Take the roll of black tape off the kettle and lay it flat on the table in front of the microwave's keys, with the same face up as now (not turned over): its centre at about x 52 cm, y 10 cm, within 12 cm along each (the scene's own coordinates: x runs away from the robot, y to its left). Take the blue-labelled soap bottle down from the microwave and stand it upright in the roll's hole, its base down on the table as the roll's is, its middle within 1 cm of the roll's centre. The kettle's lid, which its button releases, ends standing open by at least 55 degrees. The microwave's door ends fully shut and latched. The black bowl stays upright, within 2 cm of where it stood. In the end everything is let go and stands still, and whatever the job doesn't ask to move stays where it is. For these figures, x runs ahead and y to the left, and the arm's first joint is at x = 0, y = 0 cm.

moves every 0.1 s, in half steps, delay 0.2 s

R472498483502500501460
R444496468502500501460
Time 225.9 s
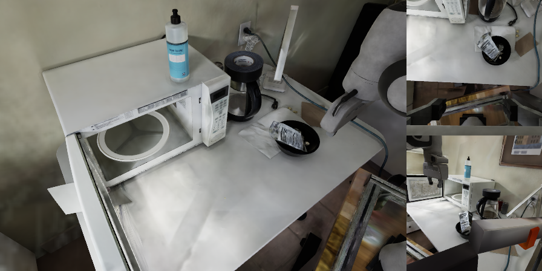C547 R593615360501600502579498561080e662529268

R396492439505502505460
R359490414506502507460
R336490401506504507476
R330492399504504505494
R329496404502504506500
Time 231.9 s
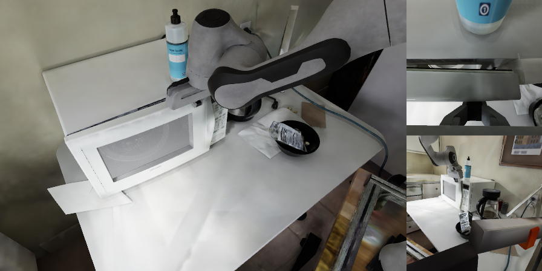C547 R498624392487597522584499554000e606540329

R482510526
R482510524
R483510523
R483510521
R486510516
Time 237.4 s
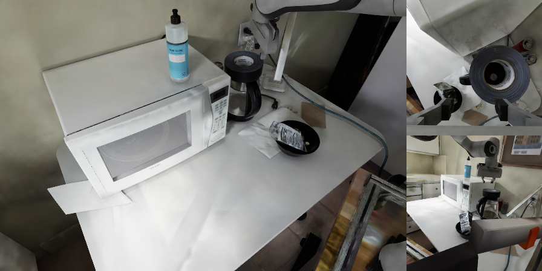C547 R554613450500600499488501599058e620551351

R498500501501500502507
R498500501500500500507
R498502501500500500507
R498502501500500500507
R484520500500500500507
R469540500501500502507
R453578502501500502507
R441612504500500500507
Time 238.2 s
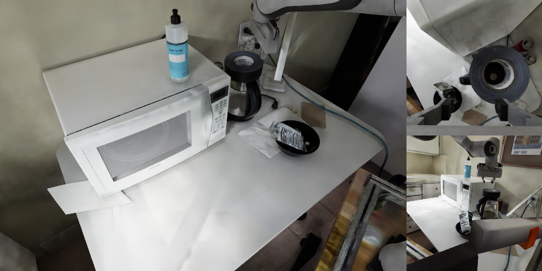C547 R553613450500600500488500599058e620551351

R450626507500500500507
R465628509500500500507
R483598513502500499507
R496568516501502498507
R500534515501502498507
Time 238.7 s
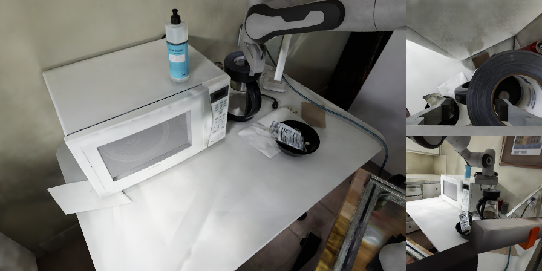C547 R546631449498600499487501599058e618556354

R499514513503502497507
R499504511503500497507
R499504511503500497507
R498504509501500498507
R498504509501500498507
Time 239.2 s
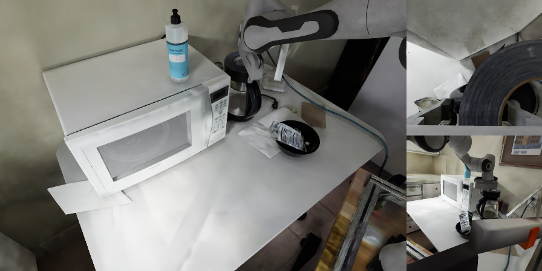C547 R546637449498600499487501599058e617559356

R498504509501500498507
R496502509501500498507
R496502507502500499507
R496502507500500500507
R497502505500500500507
R499504504498502501507
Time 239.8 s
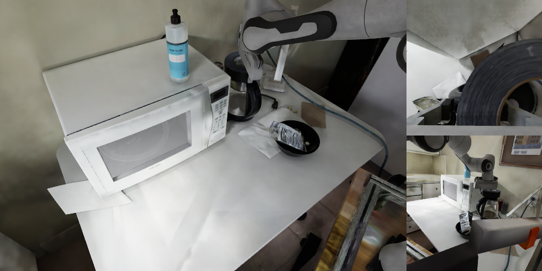C547 R546637450499600500487500599058e616559356

R501504502498500501507
R500504500498500501507
R501500498498500499507
R501498498499500498507
R501496498500500500507
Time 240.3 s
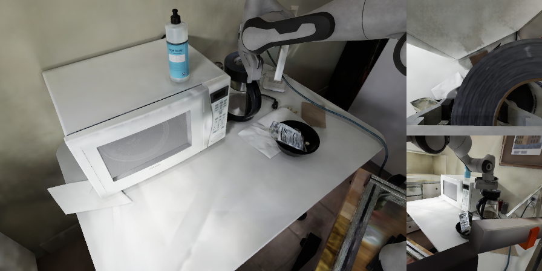C547 R545638451499600500488500599058e616560356

R499496498500500500507
R499498498500500500507
R499498498500500500507
R499498498500500500507
R501498498500500500507
R501498498500500500460
R501498498500500500460
R501498498500500500460
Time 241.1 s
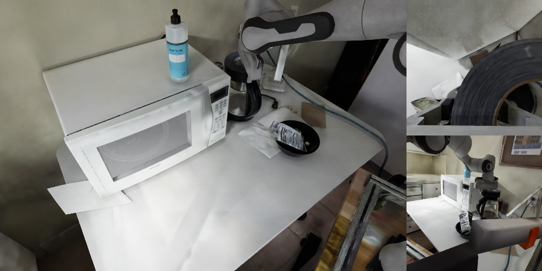C547 R545637451499600500488500599054e616560356

R501498498500500500460
R501498498500500500460
R501498498500500500460
R501478498
R501456498
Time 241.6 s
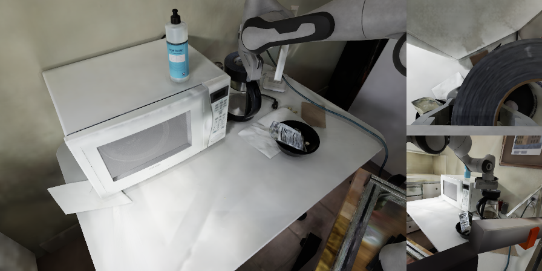C547 R545637451499600500488500599041e616560356

R505416488
R508378477
R520390430503506503490
R534418383503510503490
R551458337502514506490
R566492310499516504490
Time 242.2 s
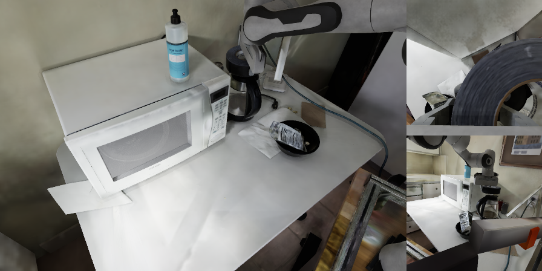C547 R547628448502600500488500599041e617555352

R573510298499516504490
R576516299501518504490
R550534310504518505490
R524548321506520507490
R483570347506520507490
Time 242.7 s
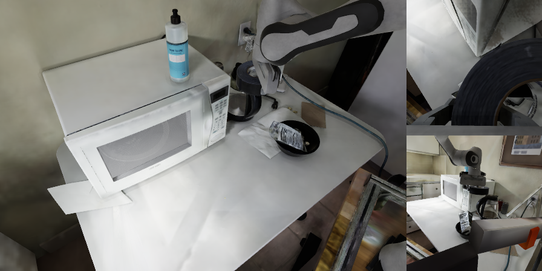C547 R554631417502600497496503600041e624536334

R452586370504518507490
R425598392504516507490
R411604410504516507490
R407612424506514507490
R404620431504514505490
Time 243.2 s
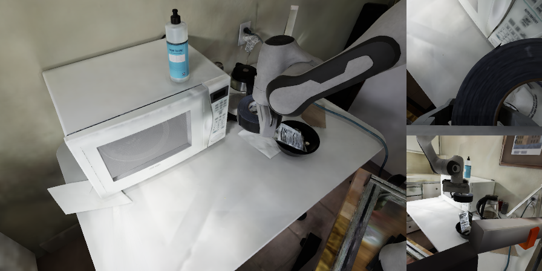C547 R550648388502600498506502600041e623532324

R422624451504512505490
R440622471503510503490
R461614500504508505490
R475604521504506505490
R482582532505504505490
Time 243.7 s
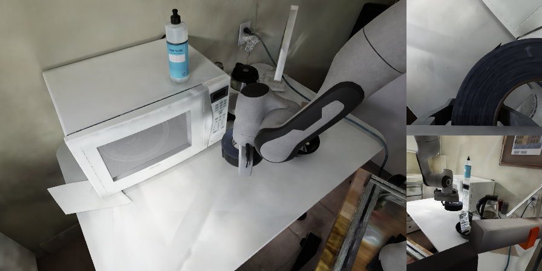C547 R537672372501600498512502599041e611541334

R484564531505502505490
R483540528505502505490
R481522522507502504490
R482512519507502502490
R482508519507502502490
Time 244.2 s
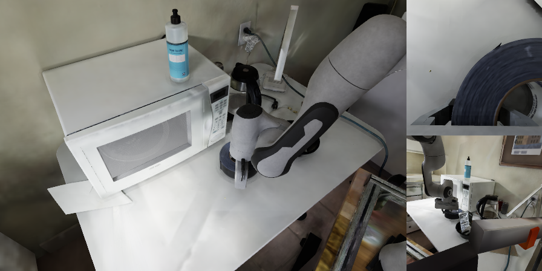C547 R536689373501600497513503599041e604551341

R484510519507502504490
R487514520505502505490
R487512520505502505490
R487512520505502505490
R487510520505502505490
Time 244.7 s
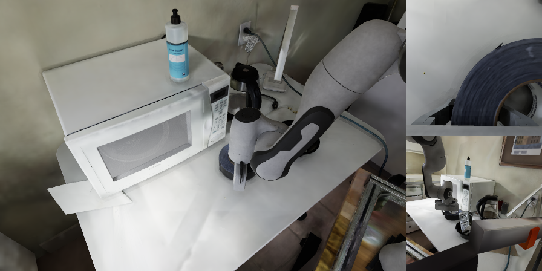C547 R536691373501600498513502599041e602553342

R487510520505502505490
R487510520
R487510520
R487508520
R487508520
R490506517
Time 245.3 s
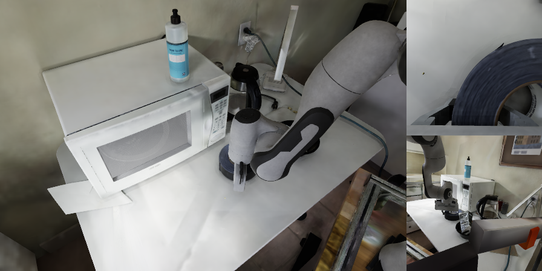C547 R535692373501600499513501599040e602553342

R492504515
R500500500500500500490
hold
hold
hold
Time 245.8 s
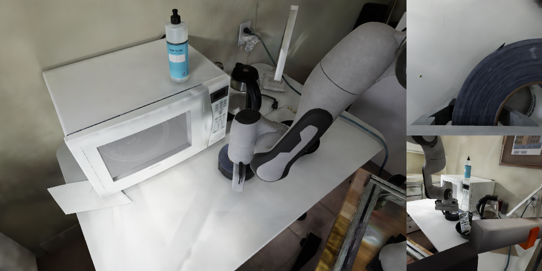C547 R535692373500600499514501599041e601554342

R500500500500500500526
R500500500500500500526
R500500500500500500526
R502500499500500500511
R505502496499500498507
R505504495499500498507
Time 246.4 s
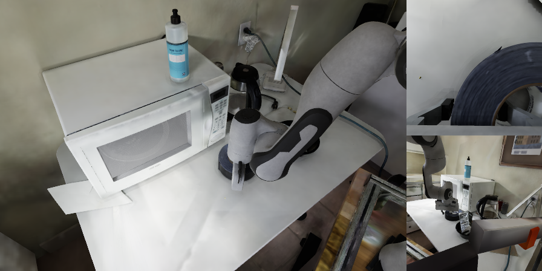C547 R534692374499600500514500599058e601554342

R505504495499500498507
R505480495499500498507
R505454496498500499507
R507410496498500501507
R507368496498500501507
R523340517499504502507
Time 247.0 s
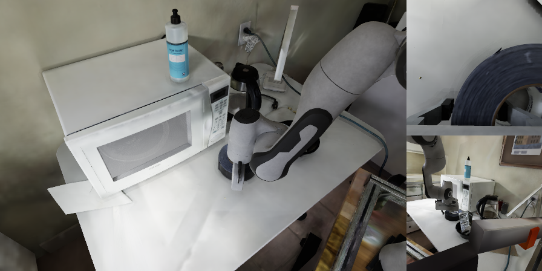C547 R534691374500600500514500599058e602552341

R543328536498508507507
R568338568499514511507
R585354593500516515507
R592368603500520516507
R590374604499520519507
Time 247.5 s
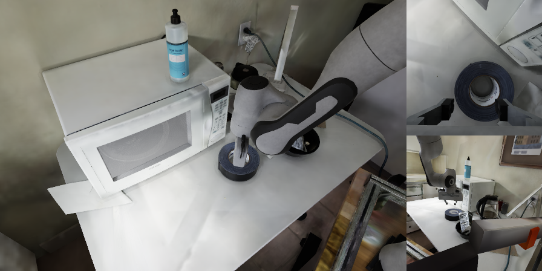C547 R536665383496600503519498598058e613540334

R581374600499522519460
R570372599499520519460
R549380613501520518460
R529390629501520520471
R503418648501518520492
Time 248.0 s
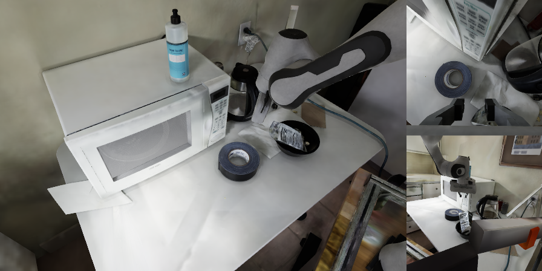C547 R551642407486599508534497594019e625533328

R486442663499518519500
R467468677499516519500
R456486688497516519500
R449502692497516519500
R445508695499518519500
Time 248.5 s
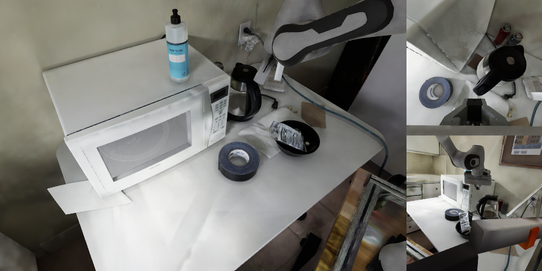C547 R554626435479596516546495589000e627536335

R448530653498514515500
R453550608498508509500
R463552562497504505500
R472542535
R484516519
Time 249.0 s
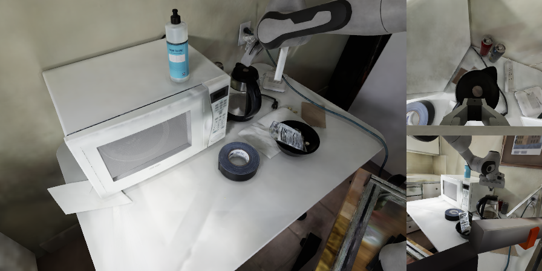C547 R548630463472594519554499584000e621553353

R493496512
R498486509
R500484508
R500488506
R501490504
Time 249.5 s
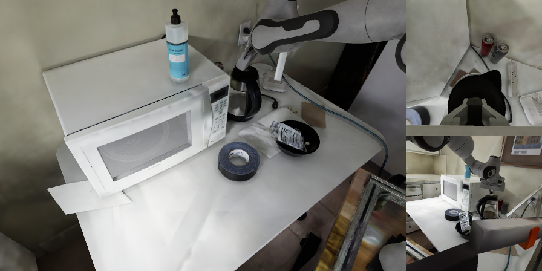C547 R545635466471594519554500584000e619559357

R501496502
hold
hold
hold
hold
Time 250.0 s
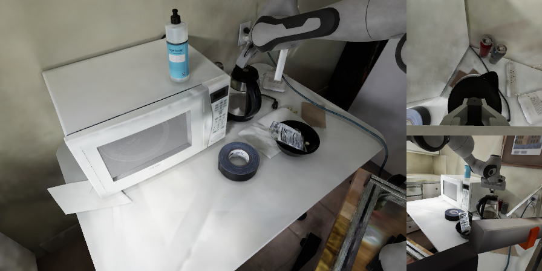C547 R545634466471594519554500584000e619559357

R500508500
R500512500
R500524500
R498532501
R498536501
R499534502
R499526502
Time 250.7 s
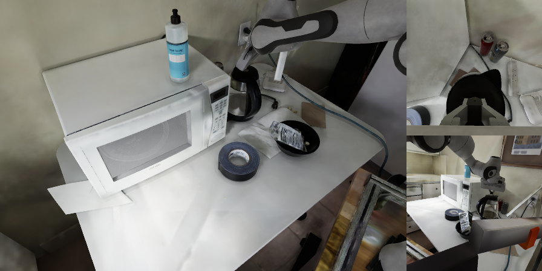C547 R545637466472594517554501584000e619560358

R498518501
R500514500
R500514500
R500514500
R500514500
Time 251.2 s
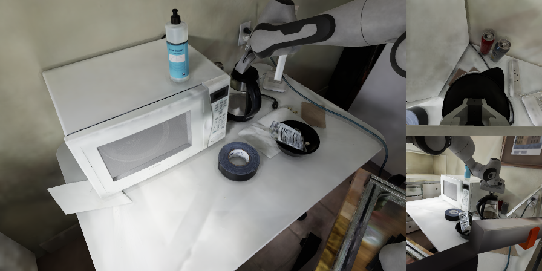C547 R545639466472594517554501584000e619562358

R500514500
R501514498
R501514498
R501514498
R501514498
R501514498
R501514498
R501514498
R501514498
R501488498
R501462498
R501412498
R503364495
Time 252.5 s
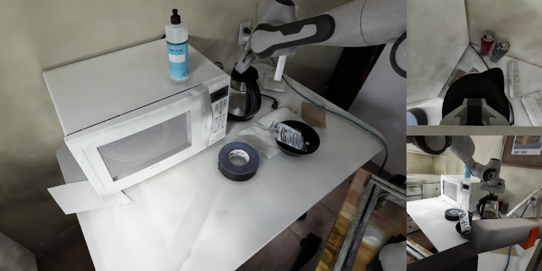C547 R545639466471594518554500584000e619561358

R502330468504500505500
R502314439505502511500
R500322394507502519540
R502340356507504525540
R502358332509504526540
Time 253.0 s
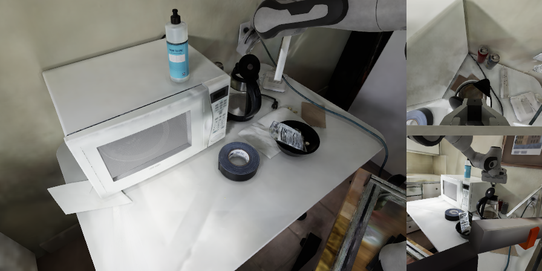C547 R544617466469592524555497584003e620553352

R505370318511504526540
R485386314510504522540
R465398317512504520531
R433418330509506516515
R407434343507506517512
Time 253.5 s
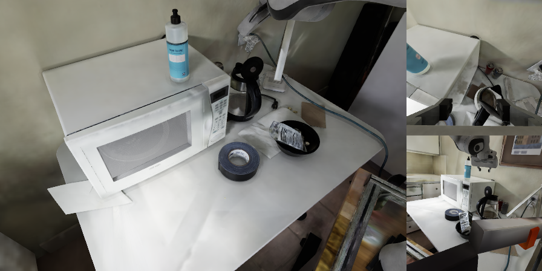C547 R537590443455583532557499582064e626534331

R386448355506506515511
R377456368505506511511
R383462383506506509511
R391462397506504507511
R419466425504504507511
